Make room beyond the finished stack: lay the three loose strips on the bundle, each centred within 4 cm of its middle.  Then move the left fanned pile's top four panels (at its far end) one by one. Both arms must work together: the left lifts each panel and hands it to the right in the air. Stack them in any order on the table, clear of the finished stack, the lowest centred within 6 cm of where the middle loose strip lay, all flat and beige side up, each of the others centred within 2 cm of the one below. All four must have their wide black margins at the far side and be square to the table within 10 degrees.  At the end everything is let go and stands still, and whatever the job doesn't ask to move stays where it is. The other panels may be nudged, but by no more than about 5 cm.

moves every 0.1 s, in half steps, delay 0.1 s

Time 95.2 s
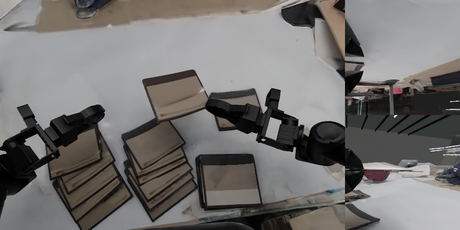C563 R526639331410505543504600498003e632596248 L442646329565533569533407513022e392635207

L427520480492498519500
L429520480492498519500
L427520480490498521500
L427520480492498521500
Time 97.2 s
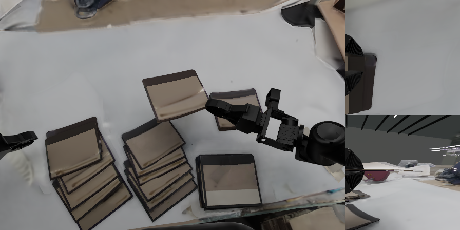C563 R526639331410505543504600498003e632596248 L381665313526577558578448534022e378609202

L495512512
L499510512
L501510510
L503510510
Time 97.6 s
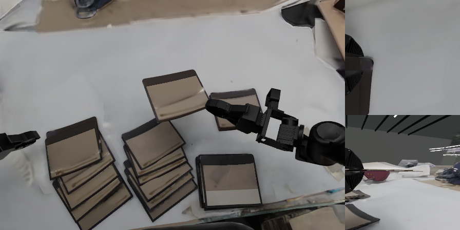C563 R526639331410505543504600498003e632596248 L380668315525578557579449534022e378609204

L503510510
L503510510
L501506508
L502502504
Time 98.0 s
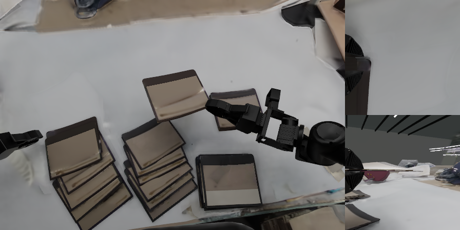C563 R526639331410505543504600498003e632596248 L381670316525578557579449534022e378610206

hold
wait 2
R531512509499502492498e505490490
R610536525496510474498e517466467
R707554542492520455498e525438440
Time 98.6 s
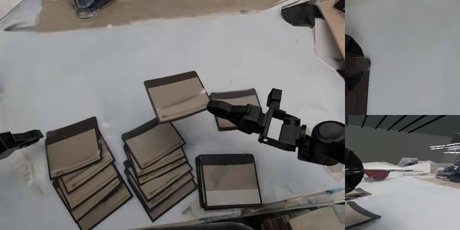C563 R531641331410509543509600497003e633594246 L381671317525578557579449534022e378611206

R764550532486528447498e525424424
R756528512486528453498e516428425
R679508497491520469498e508450451
R579500497495508488498e502480480
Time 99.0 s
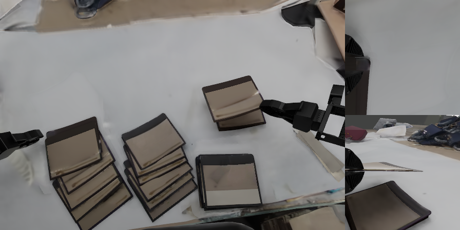C563 R578648335427540555538591484003e637582234 L381671317525578557579449534022e378611206

R514502497
hold
hold
hold
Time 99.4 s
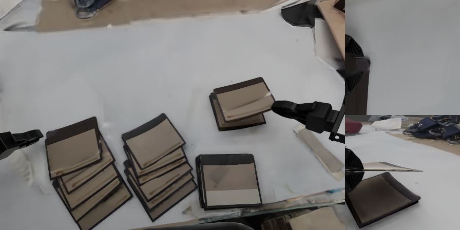C563 R583649335429544555541589482003e637580231 L381671317525578557579449534022e378611206

R500510502
R500520502
R500528500
R500532498
R502530498500502500498
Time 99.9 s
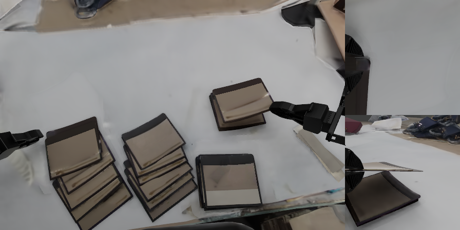C563 R583652335429543556541590483003e637581233 L381671317525578557579449534022e378611206

R502528498
R500530496
R498530498
R502522498498502498514
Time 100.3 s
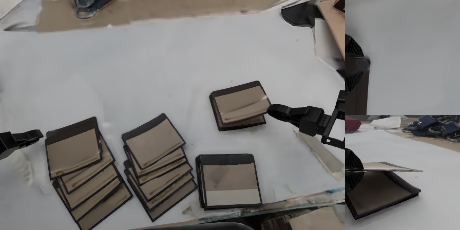C563 R583656335429543556541590483003e637582234 L381671317525578557579449534022e378611206

R502514498498502498514
R498516496500500500512
R500526496500500500505
R500532496
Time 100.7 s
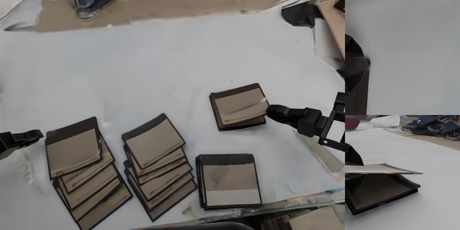C563 R583659336430543557541590483015e637583235 L381671317525578557579449534022e378611206

R500530496
R502530498
R500532496
R502530496
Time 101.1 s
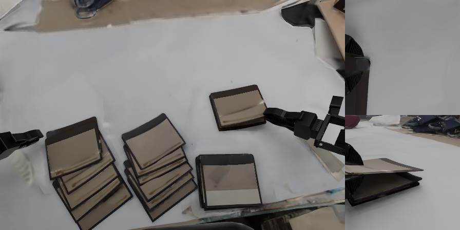C563 R583664335430543557541590483016e637585236 L381671317525578557579449534022e378611206

R500530496
R502530498
R502530496
R511520489
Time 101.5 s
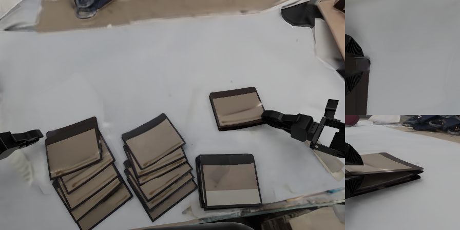C563 R583669335430543557541590483016e636588238 L381671317525578557579449534022e378611206

R517510485
R519504486
R517504485
R515504485
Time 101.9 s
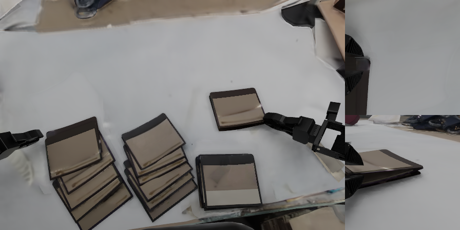C563 R585670334430543557541590483016e636587237 L381671317525578557579449534022e378611206

R513504485
R513502487
R513494485498500500506
R515488485498500500506
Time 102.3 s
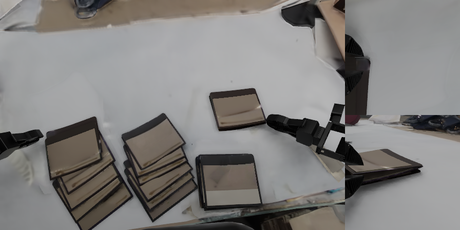C563 R588670332430543557541590483016e637586236 L381671317525578557579449534022e378611206

R513478489500500500513
R507472493500500500510
R502480498500500500507
R500494500
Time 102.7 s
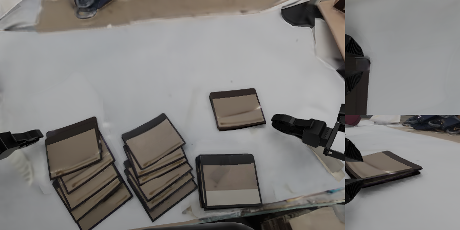C563 R590666330430544557541589482028e637583234 L381671317525578557579449534022e378611206

hold
hold
L499512508500498502500
L500526518498496502500
L505528516
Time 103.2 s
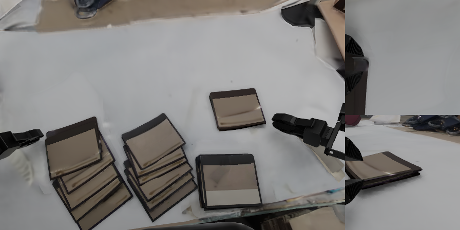C563 R590666330430544557541589482029e637583233 L381672318524578558579450535022e378612207

L505518514
L505514514
L507516515
L505512510
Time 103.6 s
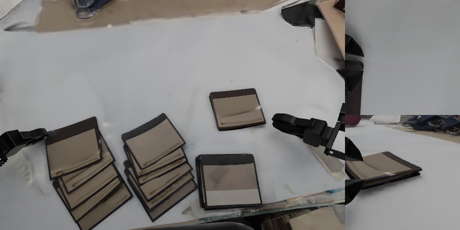C563 R590666330430544557541589482029e637583233 L382676321524579557579450536022e380615210

L503508508
L501508506
L504510504
L504510500500500502494
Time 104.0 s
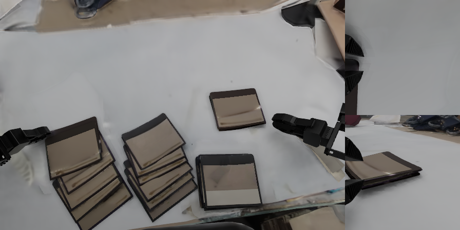C563 R590666330430544557541589482029e637583233 L382677323524578558579450536022e380616211

L504510496498500502494
L504510494498500500489
L504510494498500500491
L504508494498502500485
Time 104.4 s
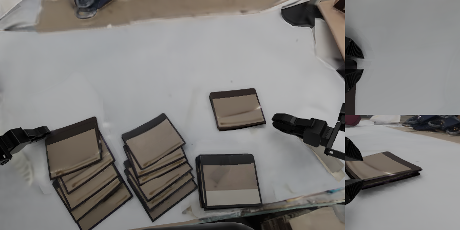C563 R590666330430544557541589482029e637583233 L382678323523578558579450536014e381616211

L504506494498502500488
L502498494504502494489
L502492494511502489489
L495486494515502487490
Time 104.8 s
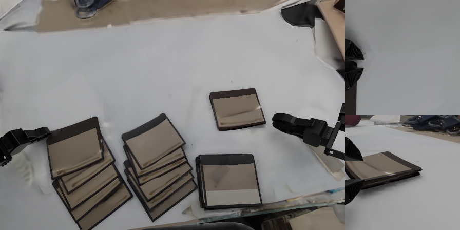C563 R590666330430544557541589482029e637583233 L383678323526576560577447534011e380616210

L494478496515502485491
L490478497517502485492
L488476499517500485493
L488478497517500485494
